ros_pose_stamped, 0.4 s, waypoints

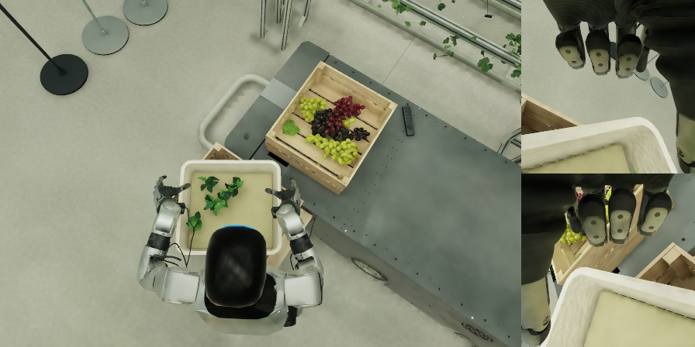R 316 -101 290, 61 64 -47, 50 -77 -39, 79, tips -10 44 142, -5 150 141, -20 81 88, -31 83 81, -48 89 76. L 323 246 294, 67 -48 -57, 36 88 -32, 79, tips -2 44 144, -5 147 141, 11 85 89, 24 88 82, 39 94 78. Camera 19 -35 1418, 29 0 -96, 2 -100 1
right_pose: {position: {x: 0.3164, y: -0.1014, z: 0.2904}, orientation: {x: -0.845, y: -0.148, z: -0.413, w: 0.305}}
right_gripper: {position: 0.0792}
right_thumb: {thumb_x: -0.0103, thumb_y: 0.0439, thumb_z: 0.1419}
right_index: {index_x: -0.0048, index_y: 0.1502, index_z: 0.1409}
right_middle: {middle_x: -0.0199, middle_y: 0.0806, middle_z: 0.0882}
right_ring: {ring_x: -0.0310, ring_y: 0.0826, ring_z: 0.0805}
right_little: {little_x: -0.0481, little_y: 0.0890, little_z: 0.0763}
left_pose: {position: {x: 0.3231, y: 0.2462, z: 0.2940}, orientation: {x: 0.100, y: 0.881, z: -0.225, w: 0.403}}
left_gripper: {position: 0.0793}
left_thumb: {thumb_x: -0.0024, thumb_y: 0.0443, thumb_z: 0.1439}
left_index: {index_x: -0.0050, index_y: 0.1466, index_z: 0.1412}
left_middle: {middle_x: 0.0108, middle_y: 0.0845, middle_z: 0.0895}
left_ring: {ring_x: 0.0240, ring_y: 0.0876, ring_z: 0.0824}
left_little: {little_x: 0.0394, little_y: 0.0944, little_z: 0.0785}

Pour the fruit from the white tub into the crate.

finished: true
